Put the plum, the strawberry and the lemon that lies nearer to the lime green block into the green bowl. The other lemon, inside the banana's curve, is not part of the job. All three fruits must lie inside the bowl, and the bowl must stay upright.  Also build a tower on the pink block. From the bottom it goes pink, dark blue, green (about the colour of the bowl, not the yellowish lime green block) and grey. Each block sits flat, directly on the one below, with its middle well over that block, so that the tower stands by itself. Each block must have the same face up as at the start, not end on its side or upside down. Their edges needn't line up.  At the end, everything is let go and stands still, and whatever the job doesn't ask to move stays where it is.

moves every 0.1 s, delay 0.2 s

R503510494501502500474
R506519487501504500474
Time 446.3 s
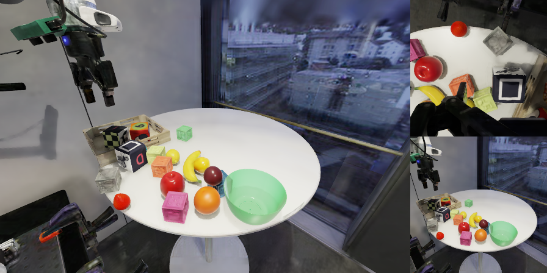C529 R432539358502600490414507551088e365445267

R509529481502507500477
R513534478503509499488
R514536476504510499500
R514535475504510498500
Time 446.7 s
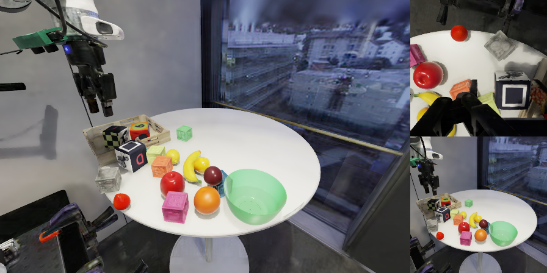C529 R433546354500600490416506554061e366445267

R513535475504511498500
R513534475505511498500
R513534475505511498500
R513534474504511498500
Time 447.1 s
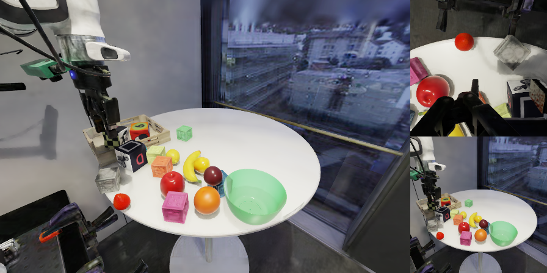C529 R436556348499600492421504561062e365445267

R513534475504511498500
R513534475504511498500
R511524483503508498500
R510523484502507499500
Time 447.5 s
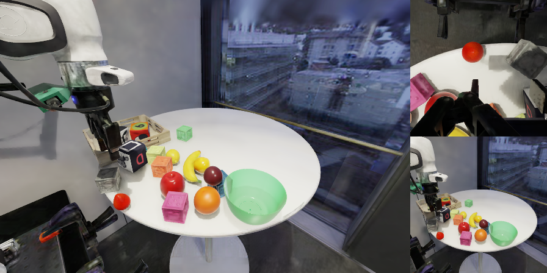C529 R439566340499600496426502568062e366445267

R511521487502507499500
R512522486502507499500
R510518489501506499500
R509516490501505499500
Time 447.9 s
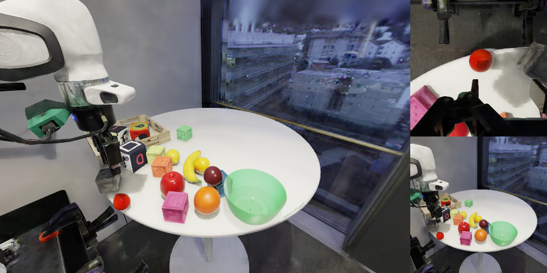C529 R441573335499600498431501572062e367445269

R509513492501504498500
R509512492501504498500
R509511492501504498500
R509510492501503499500
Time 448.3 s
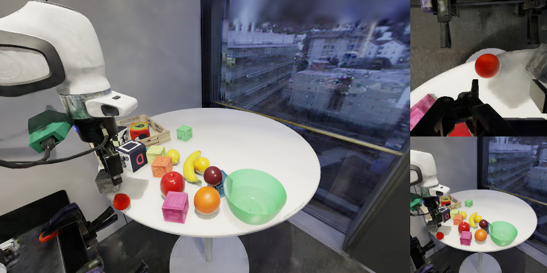C529 R442578333499600499434500575062e369444271

R509510492501503499500
R509510492501503499500
R508509493
R507506495
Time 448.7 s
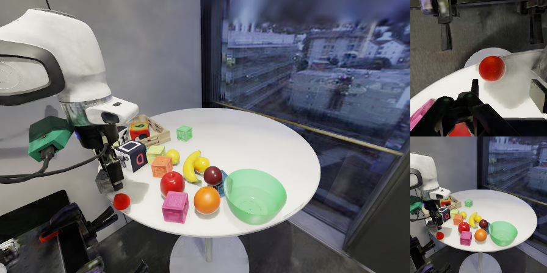C529 R443580331498600500436499577062e370443272

R506504496
R506502497
R506502497
R506502497
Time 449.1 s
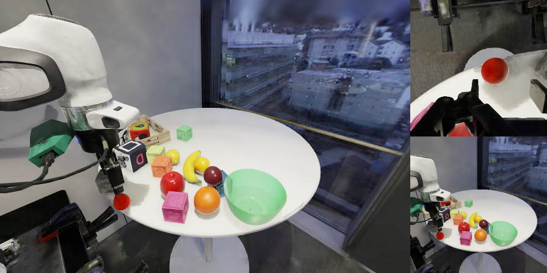C529 R443581330498600500437499577062e371443273

R505502497
R504501497
R503501498
hold
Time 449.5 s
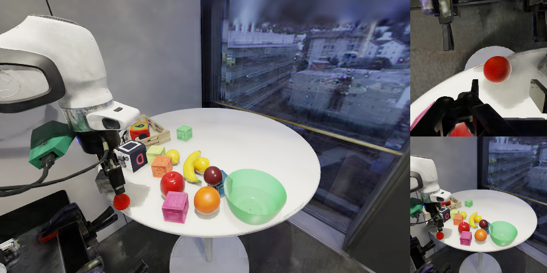C529 R444582330499600500437499578062e372443273

hold
hold
hold
hold
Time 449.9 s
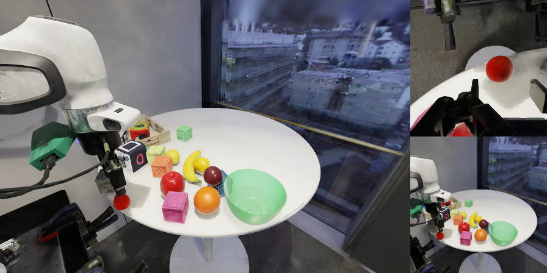C529 R445582329500600500437500578062e373443274

R500509501500500500506
R500519501500500500506
R499529501
R498536500
R498536501
R498534501
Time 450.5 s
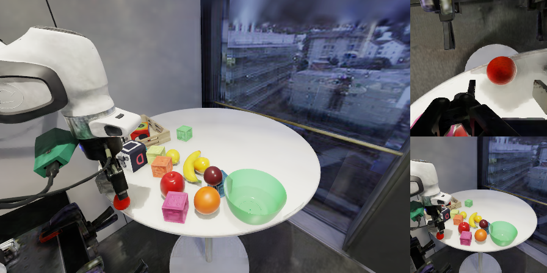C529 R445588329501600501437500578069e377442277

R498528501
R497523501
R497515501500501501460
R498508502500501500460
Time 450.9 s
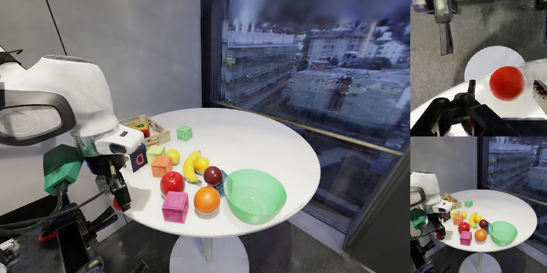C529 R445596329500600500437500577069e385442284

R499503503500501500460
R499500503500501500460
R499499503500501500460
R498499503500501500460
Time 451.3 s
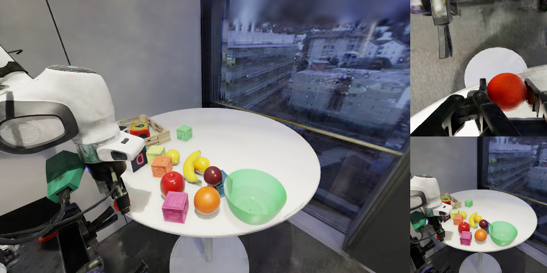C529 R444599328500600500437500577043e389442287

R498499503500501500460
R498499503500501500460
R498499503
R498499503
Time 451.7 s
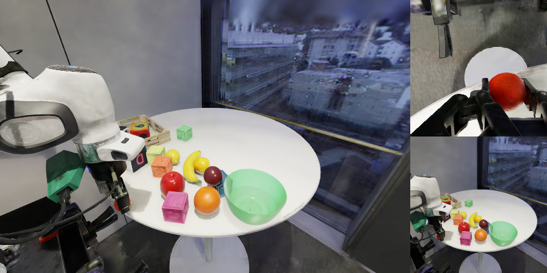C529 R444599329500600500437500577040e389442287

R498499503
R499499502
R499484502
R500469501
R500451500
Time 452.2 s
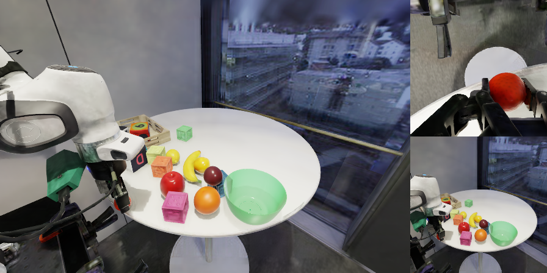C529 R444599329500600500437500578040e387442285

R500437499
R499448498
R497464496
R496482495
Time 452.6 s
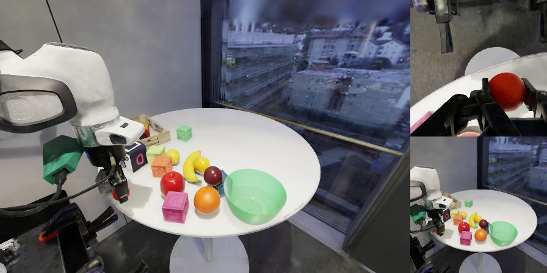C529 R445588330499600499437500578040e380442280

R495494494
R495499493
R495500494
R497499495
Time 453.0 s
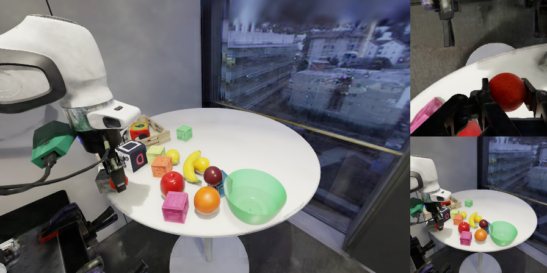C529 R445582331501600501437500578040e372443273

R499498496
R500498497
R500498498
R501499498
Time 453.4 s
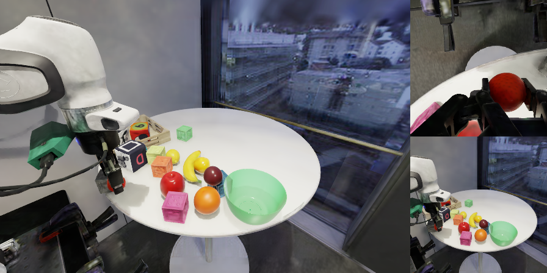C529 R444582330500600500437500578040e371443273

hold
hold
hold
hold
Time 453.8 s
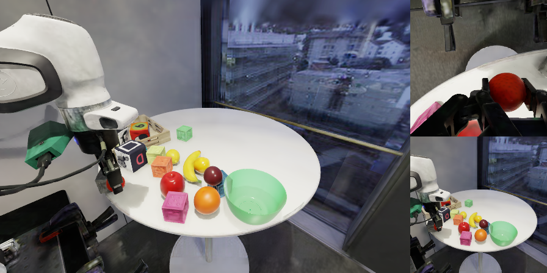C529 R444581329500600500437500578040e370443272

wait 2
R504488501
R508476501
R520469501
R531466501
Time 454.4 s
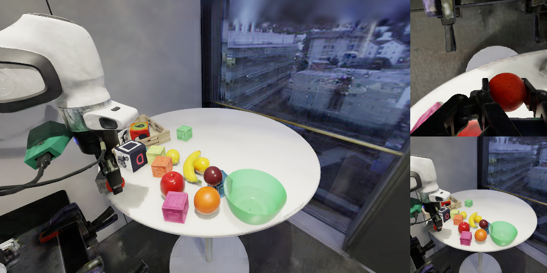C529 R444581329500600500438500578040e370444272

R540472501501502500490
R545480500501504501490
R549490500500505502490
R551497501500505503490
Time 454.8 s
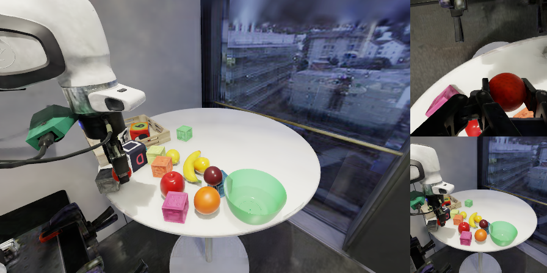C529 R452572329502600500440501580040e368444271

R553503502499505503490
R554506502499504503490
R555507503499504503490
R556508503499504503490
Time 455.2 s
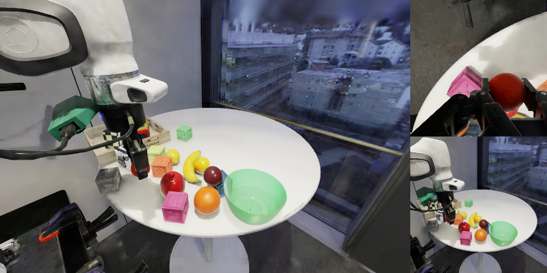C529 R464568328502600501446500584040e374443275

R557508504499503502490
R557508504499503502490
R556507504500503502490
R556507504500504502490
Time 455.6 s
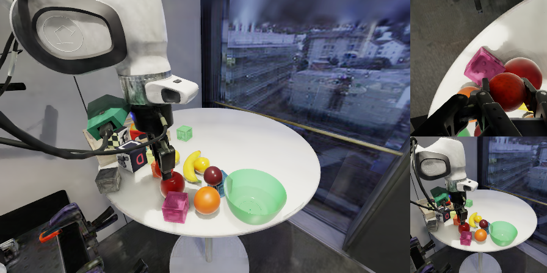C529 R478568327502600500451501587040e385442281

R555507504500504503490
R555507505501504503490
R555507507501504503490
R555508507501504503490
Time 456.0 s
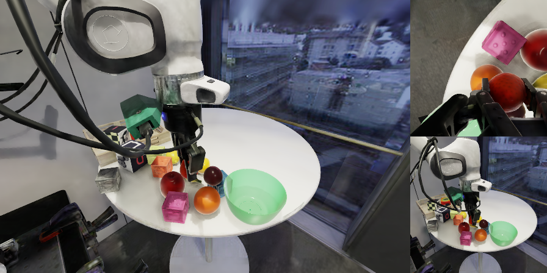C529 R494568326502600499456502590040e397444287

R554508507501504503490
R555509508502504503490
R555510508502505503490
R555511508502505502490
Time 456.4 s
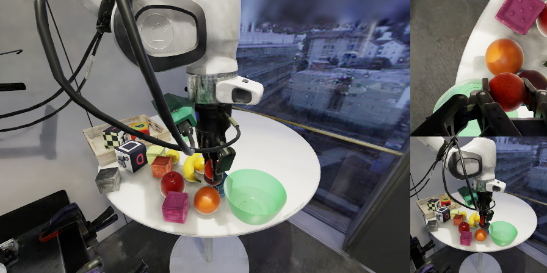C529 R507568326502600498461502592040e406446292

R555514508502505502490
R554518508501506502490
R550527508501504502490
R546534509501502502490
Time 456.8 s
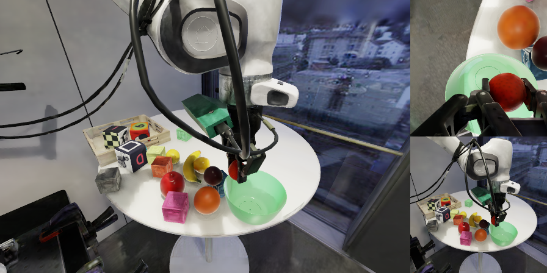C529 R520569325502600499466502594040e416451296

R534544510
R524548510
R517540510
R514535511503499500490
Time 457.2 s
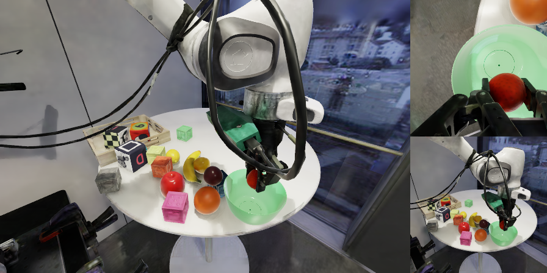C529 R531578325500600497470502595040e427458300

R512530511503499499490
R511527511503499499490
R510525510503498499490
R510521510504498498490
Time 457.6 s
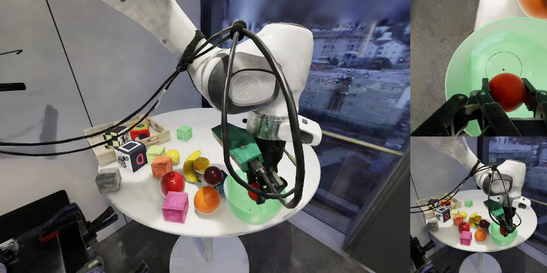C529 R532586325498600497471503596040e432462302

R510519510504498498490
R509517510503499498490
R508517510503499499490
R508518510503499499490
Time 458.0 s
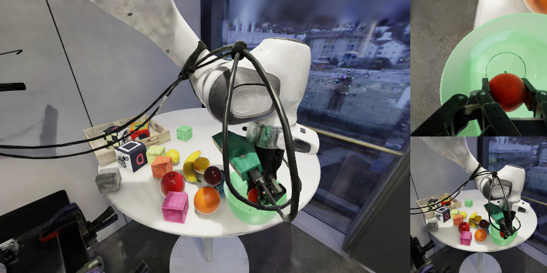C529 R532590325499600497470502595040e433463303

R508519510503499499490
R509517510503499498490
R509514510503499498514
R509511510503499498511
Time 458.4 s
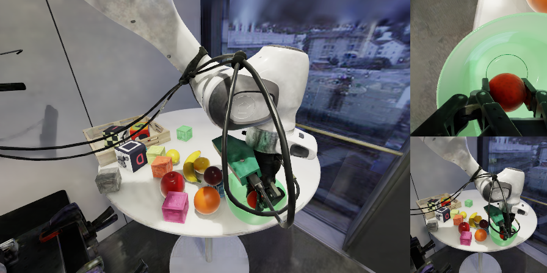C529 R532593325498600497470502595040e434464303

R508509510503499499511
R508508510503499499505
R508508510503499499500
R507508508503499499500
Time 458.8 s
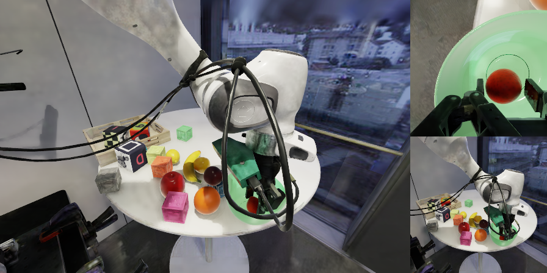C529 R532594325499600498470502595051e435465304

R505507505
R503504502
hold
hold
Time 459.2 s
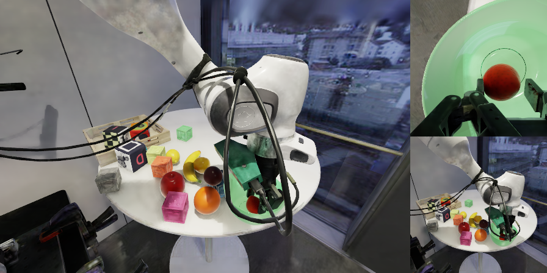C529 R534596327499600500470500595051e436466304

R499498500
R499498500
R498498500
R498498500
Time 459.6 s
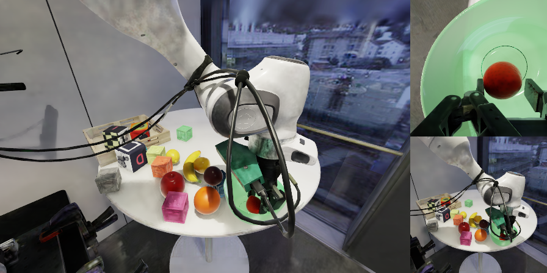C529 R535596327500600500469500595051e436467304

R498498500
R498498499
R498498499
R498498499
R498498500
R498498500
R498499500
R498499500
R498499499
R498500499
R497500499
R496485500
R495470501
R489455506
R483446510
R474451516498499500536
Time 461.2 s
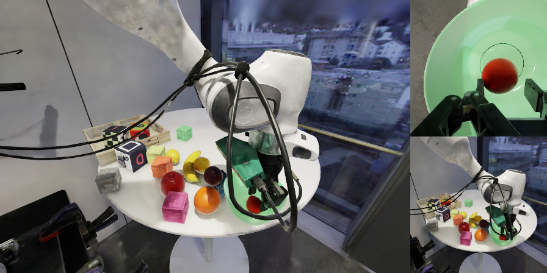C529 R535590328500600501469499595051e434464303

R468460519497500500536
R462473522497499500533
R460483523496499500524
R459491523496499500515
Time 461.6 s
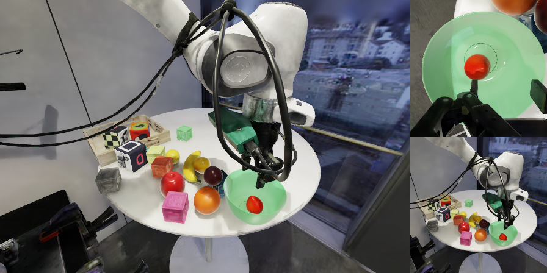C529 R529577334500600503468497595068e427458302

R459496523496500500505
R460498523497500500500
R462498524497500499500
R464498524497500498500
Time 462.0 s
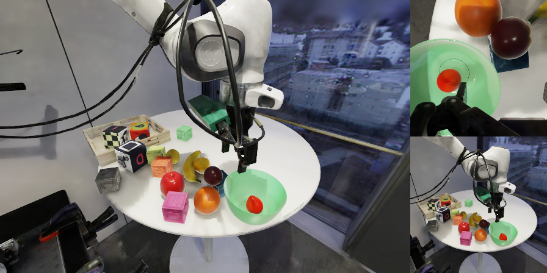C529 R517574343499600503465497594088e419454302

R465497525497500498500
R466497525498500497500
R467497526498500497500
R467498525498500497500
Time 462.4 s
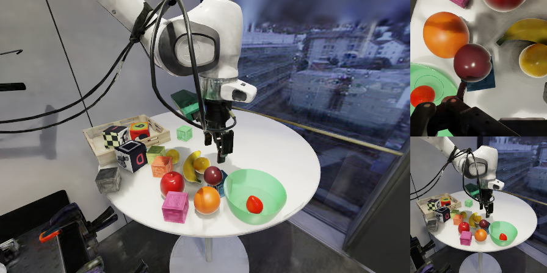C529 R505573352497600502463497593088e414451302

R467498526498500496500
R468498526498500496500
R468498527498500496500
R468499527498500497500
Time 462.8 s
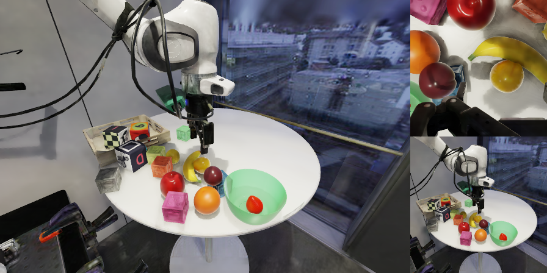C529 R494572361497600501461497592088e409449302

R469500527499500497500
R470505527499500496500
R471509526499500496500
R481509517499500496500
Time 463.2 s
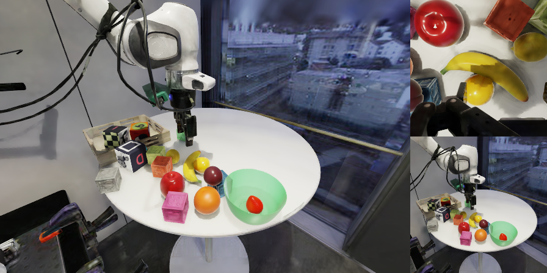C529 R481572372497600501459498591088e405448303

R486514514499501497500
R491517511499502497500
R493520511499502497500
R496518510499502497500
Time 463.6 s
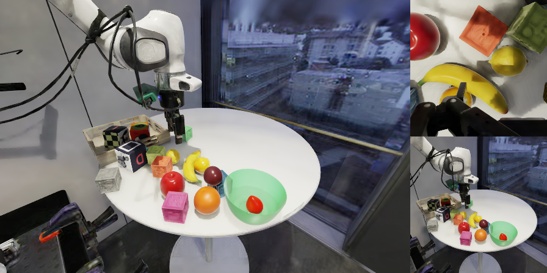C529 R474574377497600501458498591088e404448304

R500520508499502497500
R503520507498502497500
R505520506498502497500
R506519506499501497500
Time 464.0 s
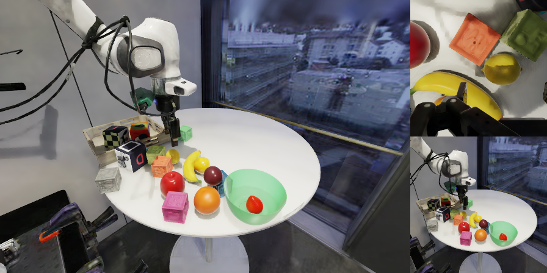C529 R471578378497600501458498591088e404448305

R506518506499501497500
R505517506499501497500
R505517506499501497500
R505516506499501497500
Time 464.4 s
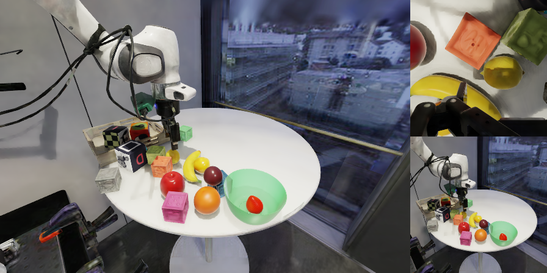C529 R470582379497600501458498591088e405449307

R505513505499502497500
R506510505499502497500
R506508505499502497500
R506507504499501497500
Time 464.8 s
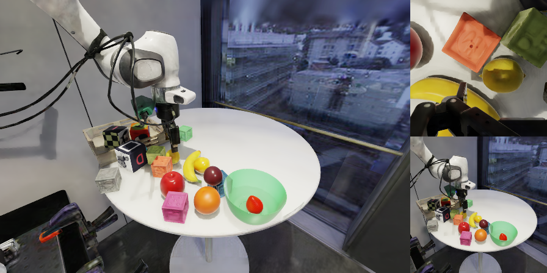C529 R470584379498600501458498591088e406450308

R506507504499501497500
R505507504
R504505503
R504503502
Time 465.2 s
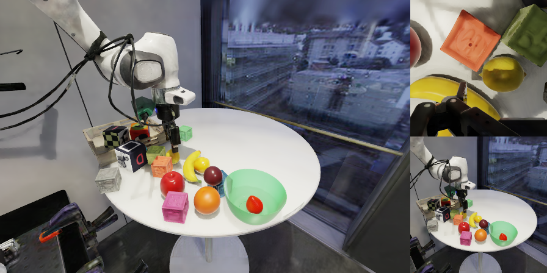C529 R470585380500600501459499591088e406450308

R504500501
R504498501
R503498501
hold
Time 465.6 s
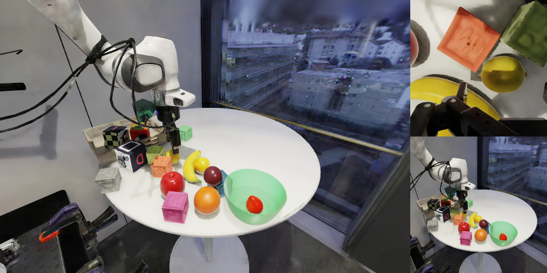C529 R471586380500600500459500591088e407451309

hold
hold
hold
hold
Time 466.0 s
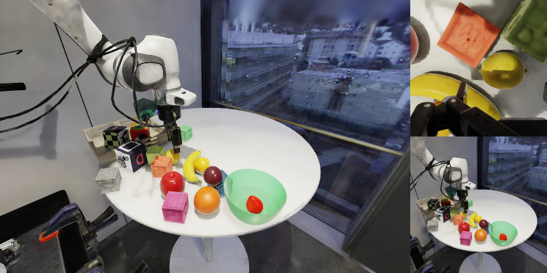C529 R472586380500600500460500591088e407451310

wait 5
R498499502495500499500
R497499505490500496500
R499511506490501496500
R500524507493501497500
R502534504497501499500
R505538500
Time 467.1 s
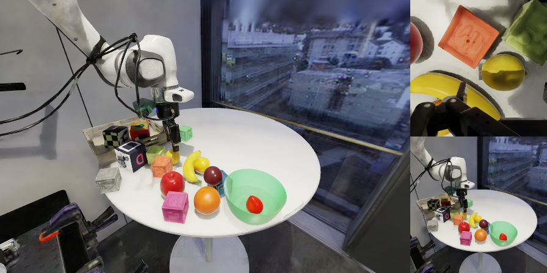C529 R470587381504600492459509591088e408452312

R506534500
R504529500
R503518502502501498460
R502509503502501498460
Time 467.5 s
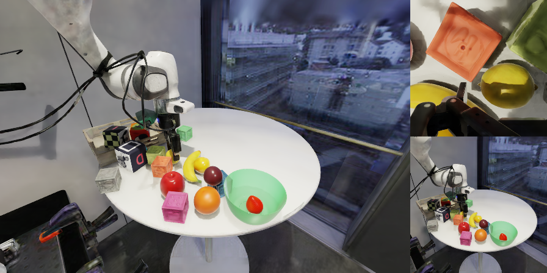C529 R471596380503599489459511590088e411456317

R502502504502501498460
R502500504502501498460
R501499504502501498460
R501500503502501499460
